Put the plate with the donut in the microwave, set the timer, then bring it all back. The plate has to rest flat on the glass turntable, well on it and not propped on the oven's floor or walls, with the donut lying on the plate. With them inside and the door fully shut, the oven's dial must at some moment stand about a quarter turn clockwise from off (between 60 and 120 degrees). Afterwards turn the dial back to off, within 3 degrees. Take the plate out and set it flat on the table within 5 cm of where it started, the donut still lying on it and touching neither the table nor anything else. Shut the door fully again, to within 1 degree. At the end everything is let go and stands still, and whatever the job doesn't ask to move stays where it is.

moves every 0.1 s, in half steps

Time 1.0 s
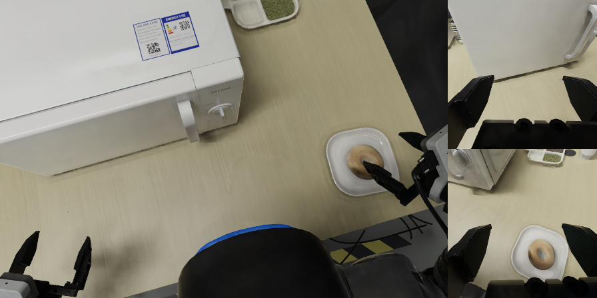C575 R568631280455560566584503555082e582631225 L434638249508527596600497493082e466646194

R501510503501500492460 L507502509498504499461
R504518506501498486460 L516504519494510498461
R503524508502498479460 L523504524493512497475
R506526507501498477463 L524504527493514497494e481484484
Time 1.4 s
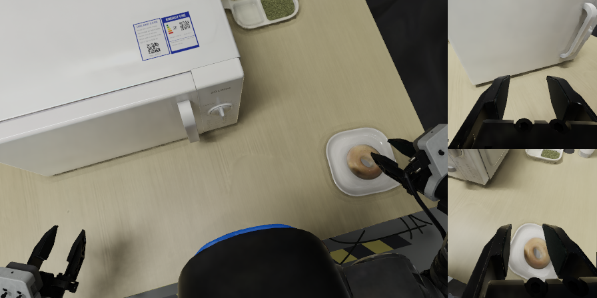C575 R568634281460563566583496555028e581631224 L437639252513530594599495488043e465645194

R503518503502498484475e505488481 L515502517494508498500e486484480
R503516503502498484490e508484480 L521500519497512497500
R497518503500494483500 L521500523497510497500
R500520506502494479500 L525502525494512498500
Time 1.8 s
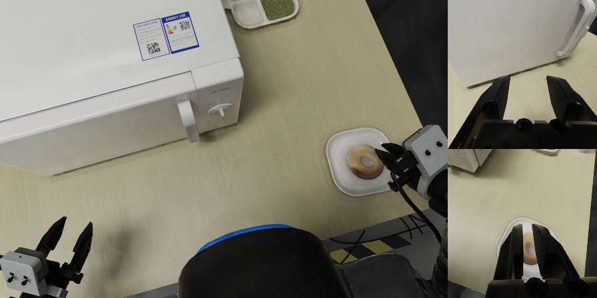C575 R569637282467567566582487555011e582630222 L440640256519534592598493482043e462643193

R500524504500492478500 L527502525494512498500
R504524506501494477500 L525504525494512498500e480490501
R505526504501494477500 L525504525494512500500e480490501
R507524505501494475500 L527504525494514498500
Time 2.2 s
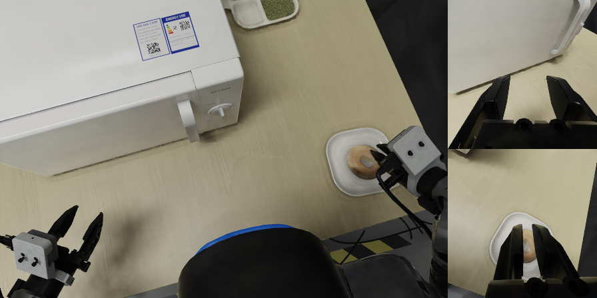C575 R570642283473571565578477558011e582629220 L444641260525537589597492476043e459642193

R505524504501492477500 L527504525494512498500
R506522502501492477500 L525504523496510499500
R506524500499492476500 L525504523496510499500
R506524500499492474500 L527504524496510500500
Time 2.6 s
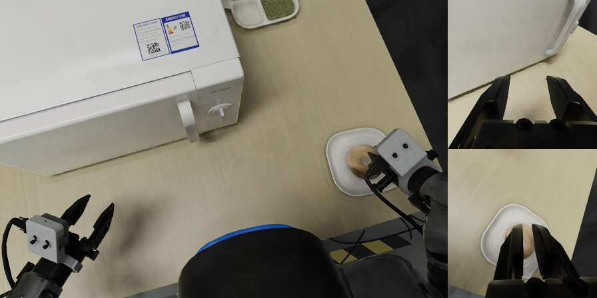C575 R570646283480575563572467561011e583627219 L448642264531539586595490470043e456642196

R506522502500492478500 L524502520496510500500
R504520500500490478500 L524504520496508500500
R505522498501488477500 L524504522497508501500
R507524494499488474500 L525504523497508501500
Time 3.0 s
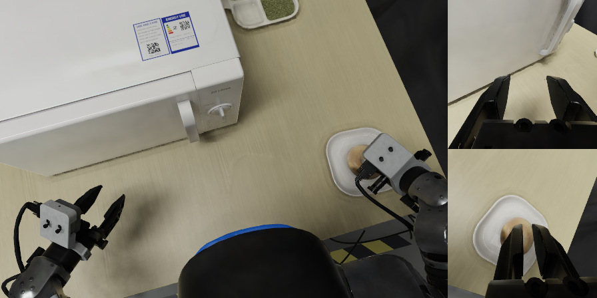C575 R571650283486577562565460565011e584626218 L452642268535541584593489466043e455643199

R506518496500490478500 L521504519497506501500
R504516495501488481500 L521504519
R506516491502486479500 L522504520500504500500
R506520490502484477500 L524504522500506500500e492500514
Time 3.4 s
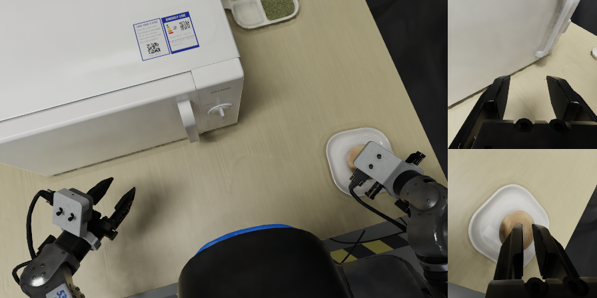C575 R572654282491579561555453569011e584624217 L456643271538542582592488463043e454643202

R505512493503488482500 L519504516e493496508
R502510490503488482500 L521502517
R504508484504486480500 L524500520502504501500
R504510480506482479500 L528502522
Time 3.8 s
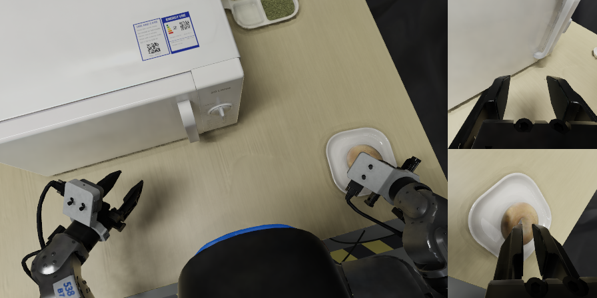C575 R573657279496580560545447572011e585621214 L459644274539543582592488462043e453643204

R501506487507484483500 L524504516502504501500
R497502486508486486500 L522504515506500502500
R499502480508486484500 L526504517507498503500
R499500476508484484500 L527502519509498504500
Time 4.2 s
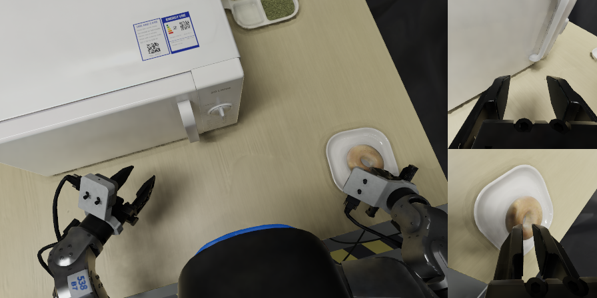C575 R573659276499578562533441574011e584618210 L463646277540542582591488461043e456645206

R497498480508484484500 L527502519509498504500
R495496490508488490500 L518498515507500503500
R496498488508490490500 L520498514509498504500
R497498481507488488500 L522500515513494505500
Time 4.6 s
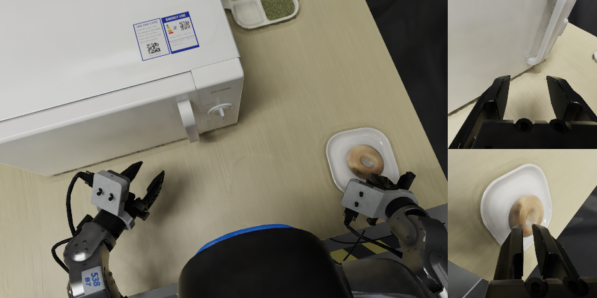C575 R573659272501575566522436573011e583614205 L468648279538539584592490463043e459647206

R499502474507488483500 L528502515515492506500e524506484
R499500476508486484500 L530500516515494506500e520504482
R495498485508488490500 L525494514512498503500
R495500485506490490500 L526492515513498501500
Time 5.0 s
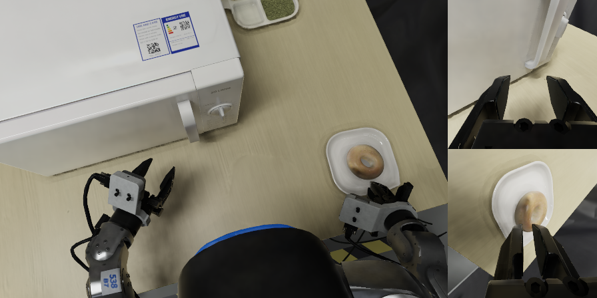C575 R574660268503572569511431572011e581610201 L472649282534535587594494466043e463648203

R498504482505490487500 L525496514512496503500
R500506478506490485500 L526498515513496505500
R499506480505490487500e480494479 L524496516513496505500
R499506480504490489500e480498479 L522496515511496504500
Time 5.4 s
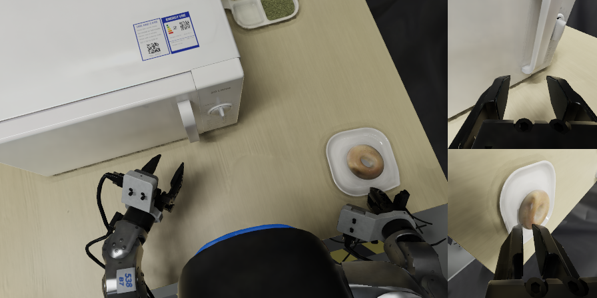C575 R574661266505569572502428569011e579609199 L475650284530531590595498469043e466649202

R499504487503492493500 L515496510507498503500
R498506488501494492500 L516496508506498502500
R498506488503496493500 L515496510506498500500
R498508488501496492500 L515496510508498501500e501500498
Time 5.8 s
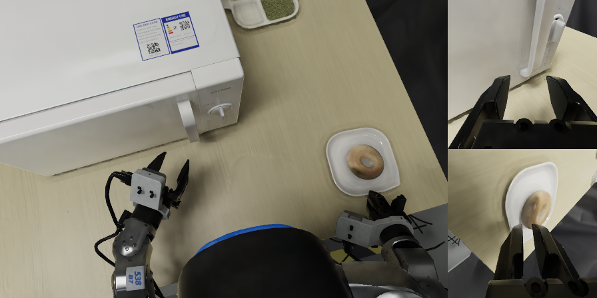C575 R574662264505568573496427568011e577609197 L477650285529530591595499470043e468650202

R500508489500494494500 L515496510508498501500e496498499
R500508489500496494500 L516496508506500500500
R498506493 L516494508
R498506495 L514494508
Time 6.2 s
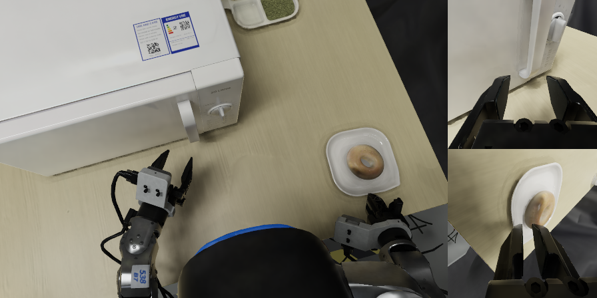C575 R574663263506567574492427567011e577610197 L479651286527529592596501472043e467649202

R499506497501498498500 L512492509504500500500
R499506497 L512492509
R499506497 L512492509
R498506499 L510492508506500500500
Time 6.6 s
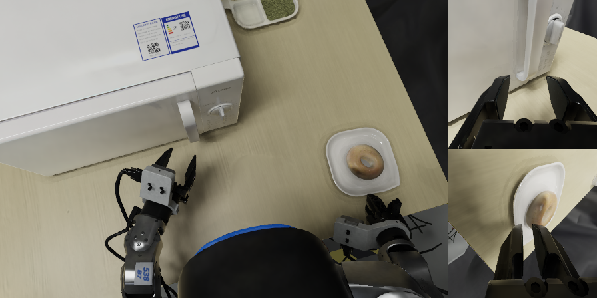C575 R574665263506567574490427567011e577610197 L480651287527528592596501472043e468650203

R498504499 L510492508
R497504497501498498500e490508494 L510492508
R497504497e490508494 L510492508
R498504499 L510492508504500501500
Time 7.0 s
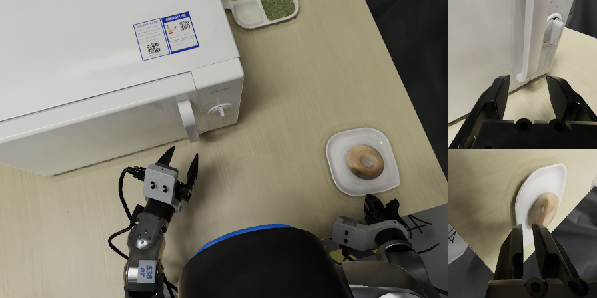C575 R574666263506566575490426567011e576612197 L481651288526527592596501472043e469650204

R500504500 L510490508
R501506498 L510492508504498500500
R499506497 L510494506
R496502499 L509492506
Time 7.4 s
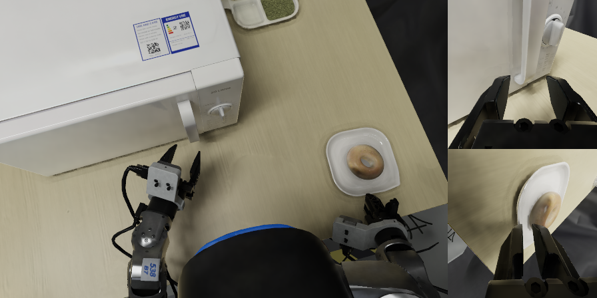C575 R575667263506567574489426567011e576613197 L482652289525527593596501473043e469650204

R496500499 L507490505
L505490504
R497498497 L506492502e493498502
R497498497 L506492502
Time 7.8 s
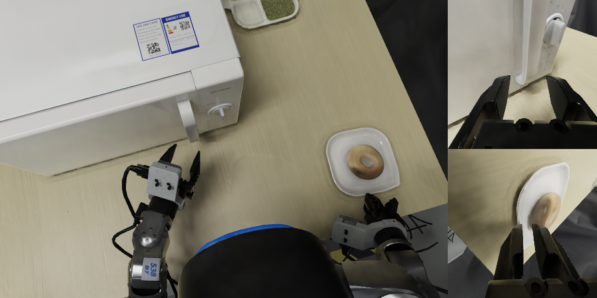C575 R575667263506566574489426567011e576613197 L482652289524527593597502474043e469650205

R497498497 L507490503
L506490502
L504494501
L502496501
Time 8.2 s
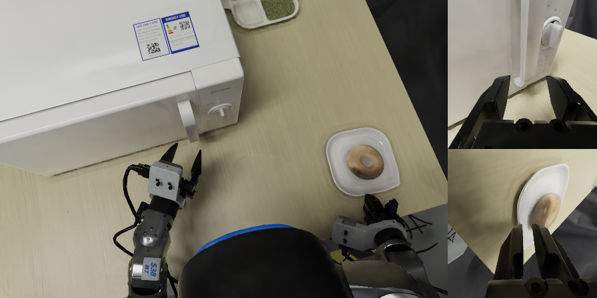C575 R574667263506567574489426567011e576613197 L482651290525526593596502474043e469650205

L502496501
hold
hold
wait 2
R501508503 L502502507
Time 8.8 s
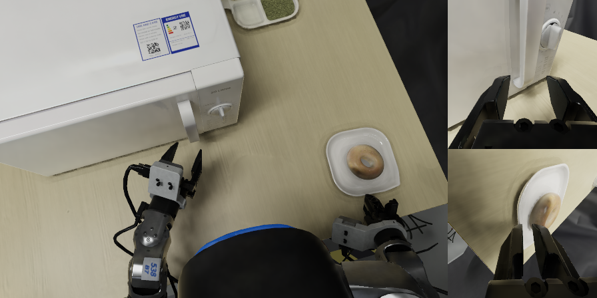C575 R574667263506567574489426567011e576613197 L483650290525525593596502473043e468650205

R503514503501500498500 L504504512
R505518504 L503508514
R506516502 L503510514
R504514501 L503510514
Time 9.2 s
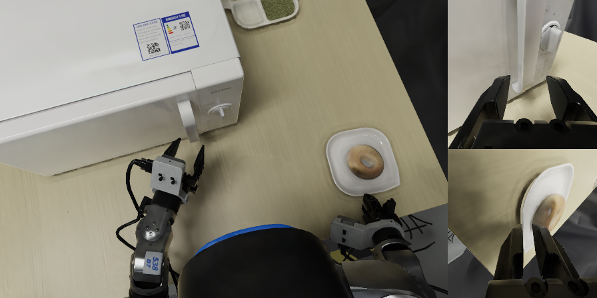C575 R575669264507566575489426567011e576614198 L484650292526525593596502473043e469651207

R503514503 L501510513
R503510503 L499508508
R502508505 L499506508
R502508507 L501506509
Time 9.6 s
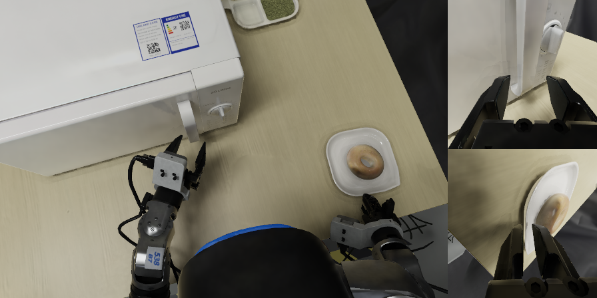C575 R575671264507566575489426566011e576616198 L484651294526525593596502473043e469651209

R501508509 L501506509
R502508505 L499506508
R502508505 L499506508
R502508507 L499506508
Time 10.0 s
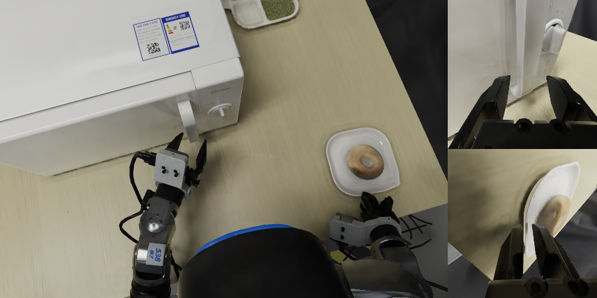C575 R575672265506566575489426566011e576617199 L485652295526525593596502473043e469651210

R502508507 L499506508
R502508507 L499506508
R502508507 L501504509
R502508507 L501504509
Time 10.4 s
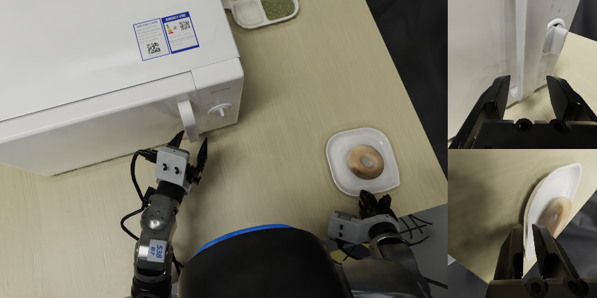C575 R575673266506566575489426566011e576618200 L485652296526525593596502473043e469652211

R504508506 L501506509
R504506506 L499508508
R502506505 L500504506
R500504504 L498502506
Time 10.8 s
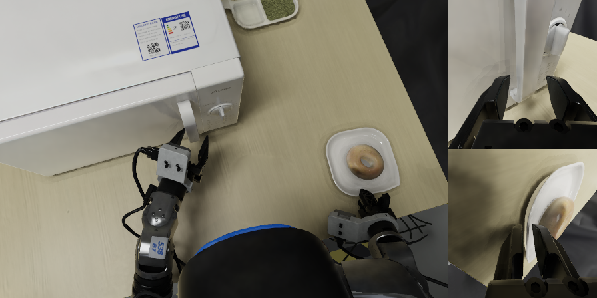C575 R575674267506566575489426566011e576619201 L485652297526525593596502473043e469652212

R500502504 L499502504
R503502503 L497504501
R503502503 L497506501
L497504501
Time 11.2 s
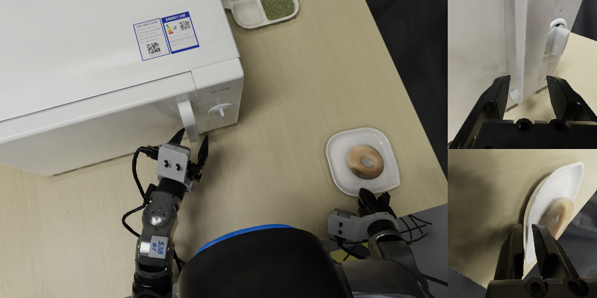C575 R575674267506566575488426566011e576619201 L485652298526525593596502473043e469652213

L497504501
hold
hold
hold
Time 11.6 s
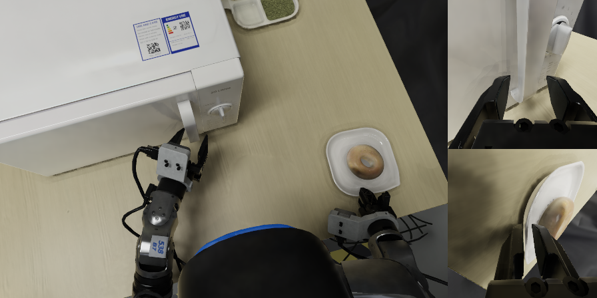C575 R575674267506566575488426566011e576620201 L485653298525526593596502473043e469652213

hold
R501500498500500500489 L500498500502500501460
R501500498500500500489 L500498500502500501460
L500500500500500500473
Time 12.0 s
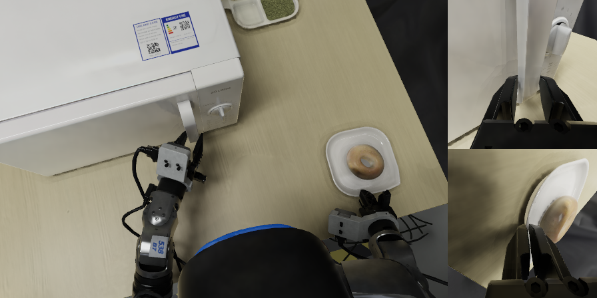C575 R575674267507566575488426566003e576620201 L485653298526525593596502473023e469652213

L500500500500500500477
L500500500500500500477
L500500500500500500477
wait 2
R497494501
R497490501
R499486504
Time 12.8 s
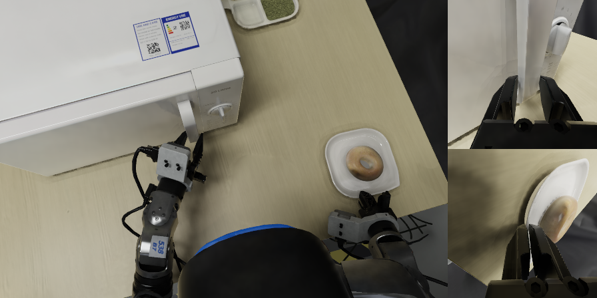C575 R575674266506567574488427567003e576619201 L485653298526525593596502473024e469652213

R500484506
R502484505
R502486505
R502486505
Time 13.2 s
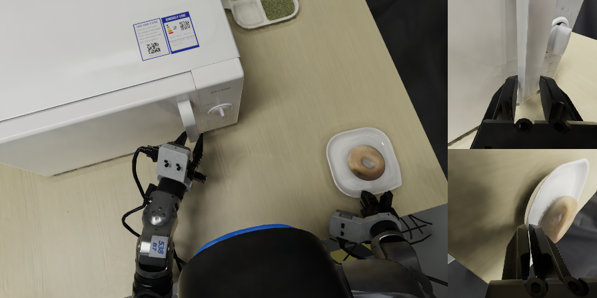C575 R575672267506567574488427567003e577618200 L485653298526525593596502473024e469652213

R500488506
R500488504
R500488504
R502486505
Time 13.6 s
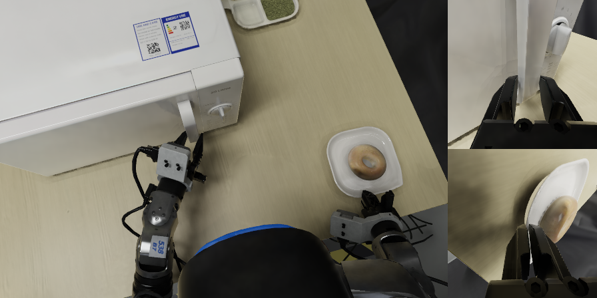C575 R575671266506567574488427567003e577617200 L485653298526525593596502473024e469652213

R502486507
R502486507
R500488504
R500488504
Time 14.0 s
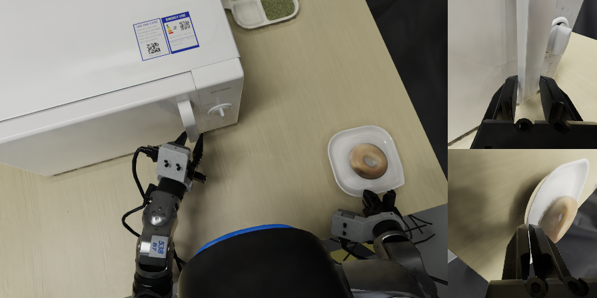C575 R575669267506567574488427567003e577616200 L485653298526525593596502473024e469652213

R500490504
R502492505
R502494505
R500494504
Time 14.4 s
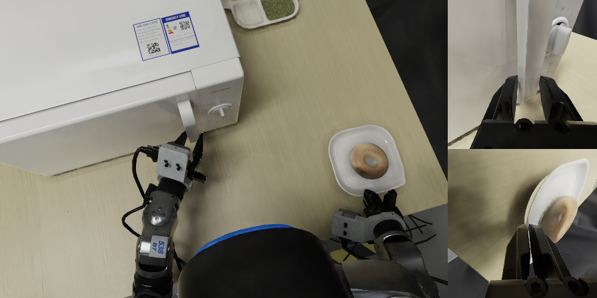C575 R575668267506567574488427567003e577616200 L485653298526525593596502473024e469652213

R500496504
R500496504
R500496504
R501496503
hold
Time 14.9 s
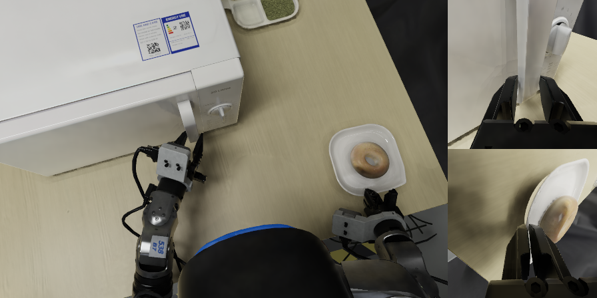C575 R575668267507566575488426567003e577616200 L485653298526525593596502473024e469652212

hold
hold
hold
R490498503500492500497 L503500488500502500490
R481496503498486499497 L503500475
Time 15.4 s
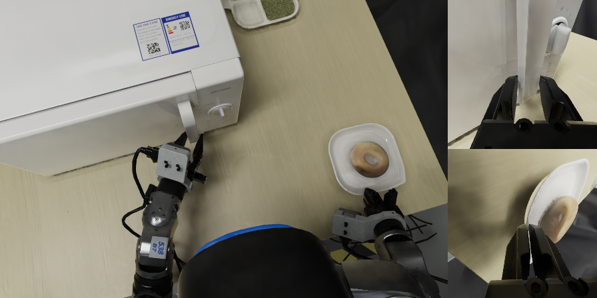C575 R575668267506566575487426566003e577616200 L485653298526525593596502473024e469652212

R474496505498484499497 L504500467500504500490
R474496505500484500497 L505500465502506501490
R475496503500482500497 L505500465
R480496503500486500497 L503498475
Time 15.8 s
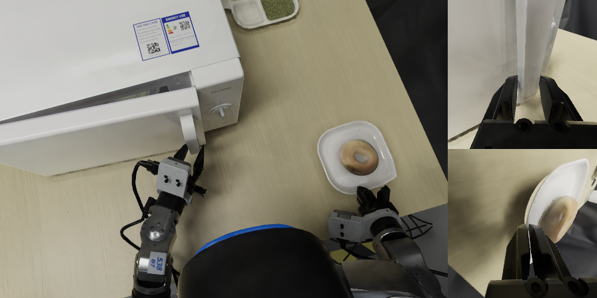C575 R571667268497566575481426565003e579615201 L486653291528524593595503470024e469650205

R479496505500486500497 L501498475500504500490
R479496505501484498497 L503500471
R473496504499482497497 L501498466501506498490
R473496504500482500497 L501498466
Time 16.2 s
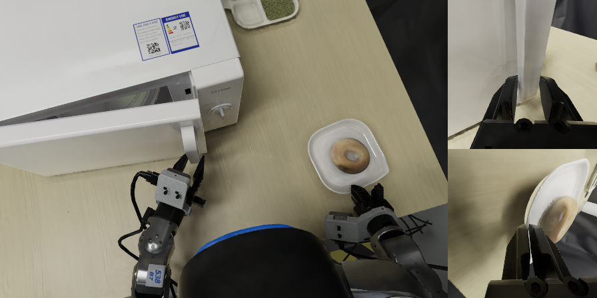C575 R568666269491567574475426563003e580614202 L486653286530524592595503468024e468649200

R473496504500482500497 L501498466501504498490
R480496503500486500497 L501498477
R479496505500486500497 L499498476503504499490
R476496506501484498497 L498498471
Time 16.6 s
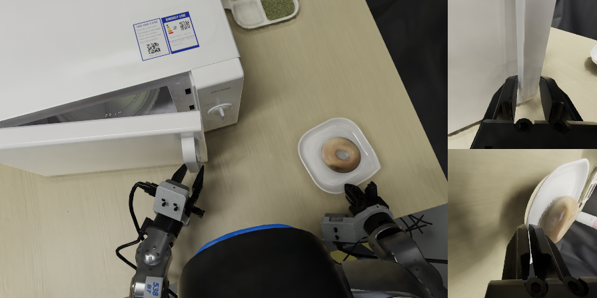C575 R564665270485567573470427561003e582613204 L486653282532523592594503466024e468647195

R473496504501482498497 L498498467503506499490
R471496504500480500497 L496498466
R471496504500480500497 L496498466501504498490
R480498503500486500497 L497496475
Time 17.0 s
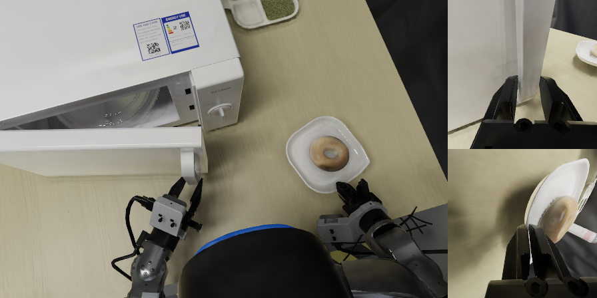C575 R560664271477567571463427557003e583613206 L486653276535523591593504463023e468643188

R480496503500488500497 L496496477501504498490
R478498502500486500497 L496498473
R471496502500482500497 L494498465501504498490
R471496502500482500497 L494496465503504497490
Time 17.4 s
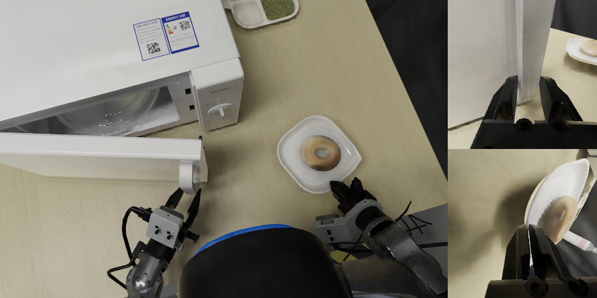C575 R557664271472567569460427555003e584613208 L485653272537522590592504462023e468640184

R471496502500480500497 L494496465
R480498503501486498497 L496496477e491476479
R480498501500486500497e499512504 L494496476501504498490e489476483
R478498502500486500497e498512506 L493498474
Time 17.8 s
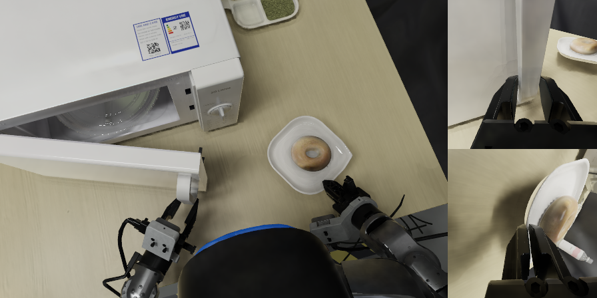C575 R554663272466567566455427551003e585614210 L484653267539522590591504460023e467635180

R473496502501482498497 L491496468501504496490
R476498501499482497497 L492496467501504496490
R472496500500482500497 L490496466501506496490
R479498498500488500497 L492496476
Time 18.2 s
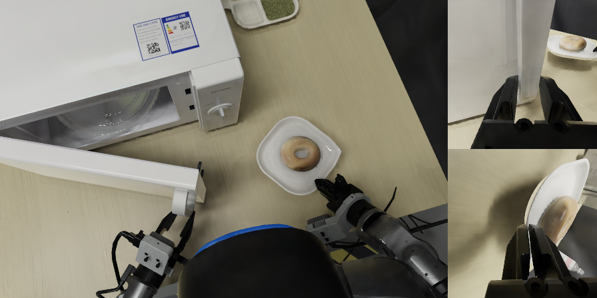C575 R550662272459567562449427545003e586615212 L483653261542521588590503457023e468630176

R479498498500488500497 L492496477
R477498499500484500497 L491496473501502498490
R472498500500482500497 L487496467503504497490
R472498500500482500497 L487496467503504497490
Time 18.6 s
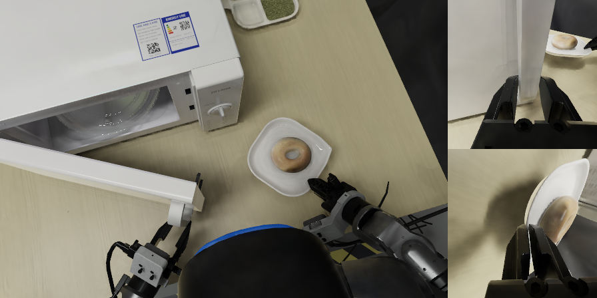C575 R546662273454567558445427540003e587616215 L481653257544520588589503455023e468627174

R473498498498482499497 L485496466503504497490
R479498498500486500497 L490496477
R478498496499488502497 L490496477501504498490
R475498497499486502497 L487496473
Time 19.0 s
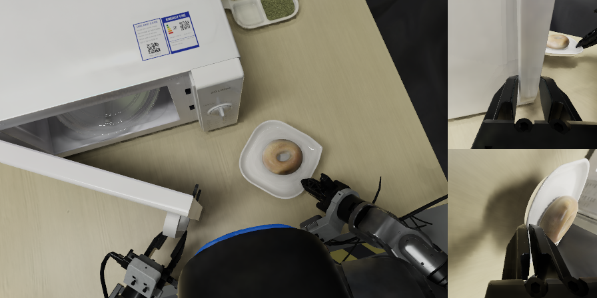C575 R543662272450567555442427536003e588616217 L480653253545519587588503453023e469624172

R473498498499482502497 L483496467501504498490
R471498497497482501497 L483496466
R474500496497482501497e497518518 L483496466501504496490
R482500497498488499497e496516509 L488496476
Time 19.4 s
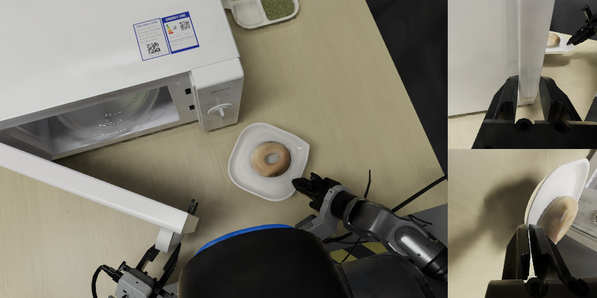C575 R538661273443567548438427529003e588618222 L477653247548519586587503451022e469621171

R482500497498488499497 L486496475
R479498498500488500497 L483496472501502498490
R474498496499484502497 L480496469501504498490
R474500494497484501497 L480496469
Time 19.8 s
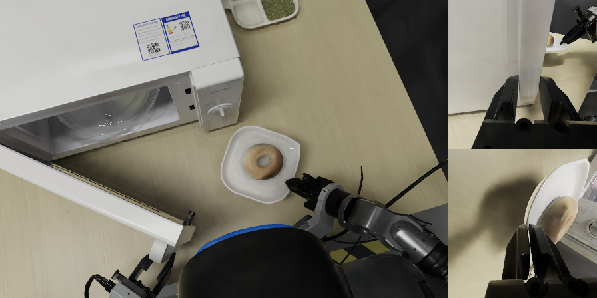C575 R535660273440567544436427523003e588620224 L475653243550518585586502449022e468620171

R476500495497484501497 L481496471501504498490
R478500496498488499497 L483496472
R486502497498492499497 L488496480
R486500499498494499497 L488496482
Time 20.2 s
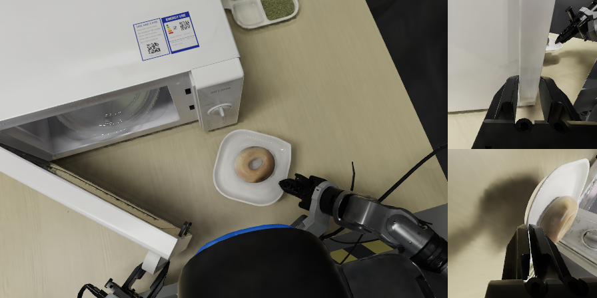C575 R532660272438567539434427519003e588621227 L473653240552517584585502447022e468619170

R486498499499492502497 L488496482500502500490
R483498500499492502497 L485496479
R486498499499492502497 L486496480
R487500499500494500497 L486496482500502500490
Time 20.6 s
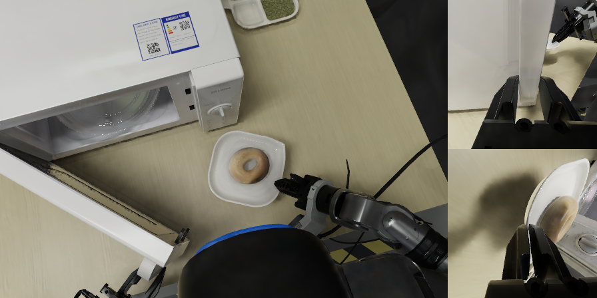C575 R530660272436567537434427516003e588622229 L471653238553517583584502446022e467618170

R487500499498494499497 L488496482
R489500500498494499497 L487496484
R489498500499494502497 L489496485
R492500499e492514503 L488496487500500500490
